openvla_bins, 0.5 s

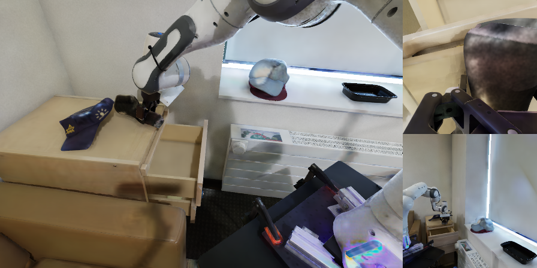R -230 -71 834, -29 68 67, -35 58 -74, 79. Camera 485, 6 -77 -63

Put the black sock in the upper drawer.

131 100 104 128 128 128 111
